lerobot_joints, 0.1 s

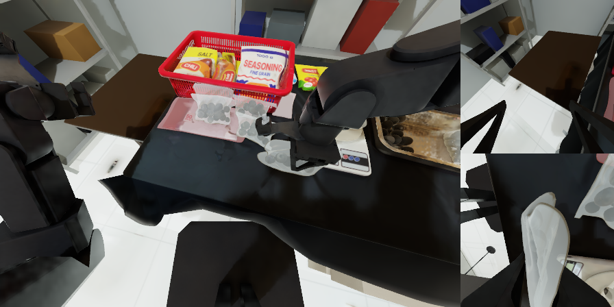R joints -102 38 115 -132 -96 -11 68, 368 -122 86, -12 3 -99, 97 -20 -12, 29. L joints 11 -27 19 127 10 6 -89, 497 421 147, 75 38 -54, 34 -92 -18, 99. Torso joints 140. Base. Camera 217 25 380, 51 0 -86, 1 -100 0
{"right_j1.pos": -101.6, "right_j2.pos": 38.3, "right_j3.pos": 115.2, "right_j4.pos": -132.0, "right_j5.pos": -96.2, "right_j6.pos": -10.8, "right_j7.pos": 68.5, "right_grip.pos": 29, "left_j1.pos": 11.3, "left_j2.pos": -27.2, "left_j3.pos": 18.5, "left_j4.pos": 126.8, "left_j5.pos": 10.1, "left_j6.pos": 6.3, "left_j7.pos": -88.9, "left_grip.pos": 99, "t1.pos": 140.0, "forward.pos": 0.0, "left.pos": 0.0, "turn_left.pos": 0.0}

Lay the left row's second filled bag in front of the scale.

{"right_j1.pos": -101.6, "right_j2.pos": 44.3, "right_j3.pos": 115.3, "right_j4.pos": -133.9, "right_j5.pos": -93.7, "right_j6.pos": -7.6, "right_j7.pos": 69.7, "right_grip.pos": 0, "left_j1.pos": 11.3, "left_j2.pos": -27.2, "left_j3.pos": 18.5, "left_j4.pos": 126.8, "left_j5.pos": 10.1, "left_j6.pos": 6.3, "left_j7.pos": -88.9, "left_grip.pos": 99, "t1.pos": 140.0, "forward.pos": 0.0, "left.pos": 0.0, "turn_left.pos": 0.0}
